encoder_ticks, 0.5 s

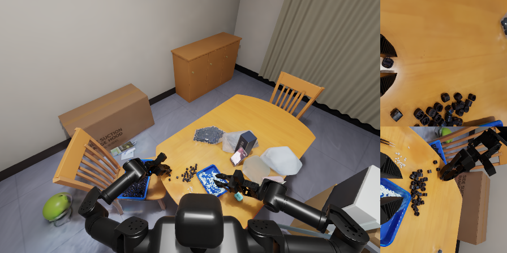R joints -47 -98 64 -147 -71 11 8, 343 -129 174, 46 76 -47, 86 -52 0, 26. L joints -49 64 -54 -112 54 52 -21, 482 191 21, 34 -51 -79, -82 -57 2, 23. Camera -62 22 1109, 67 1 -75, 0 -100 -1
1514,928,2777,374,1235,2175,2137,26,1488,2773,1428,771,2668,2637,1814,23

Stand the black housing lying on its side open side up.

1514,928,2777,374,1235,2175,2137,27,1389,2589,1556,865,3019,3056,2198,23
